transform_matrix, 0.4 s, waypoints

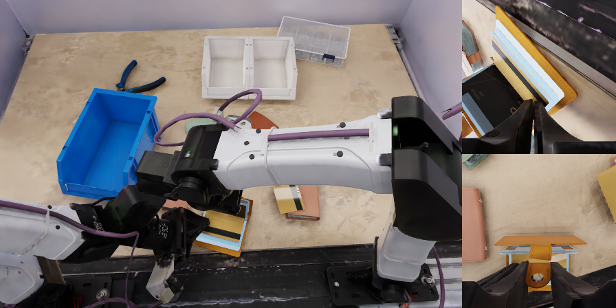R 158 -14 106, 54 -19 -82, -30 -95 3, 20. L 128 34 25, 4 -75 -67, -2 67 -75, 0. Camera -119 -15 702, 53 -2 -85, -4 -100 0
right matrix: 0.790 -0.297 0.536 0.158 -0.229 -0.954 -0.191 -0.014 0.569 0.028 -0.822 0.106; gripper: 0.020
left matrix: -0.999 -0.021 0.037 0.128 -0.042 0.666 -0.745 0.034 -0.009 -0.746 -0.666 0.025; gripper: 0.000

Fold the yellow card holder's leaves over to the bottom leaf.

right matrix: 0.824 -0.281 0.492 0.187 -0.239 -0.960 -0.148 -0.023 0.514 0.004 -0.858 0.115; gripper: 0.016
left matrix: -0.999 -0.033 0.020 0.125 -0.037 0.676 -0.736 0.033 0.011 -0.736 -0.677 0.024
